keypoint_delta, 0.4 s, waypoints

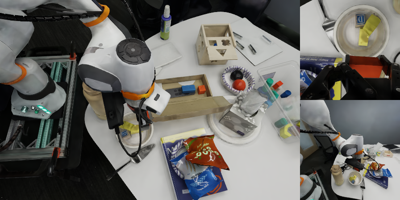R -33 648 253, 0 100 -4, -27 4 96, 60. Camera 804, 0 89 45, 100 0 0

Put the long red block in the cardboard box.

R522444541493503543515499468
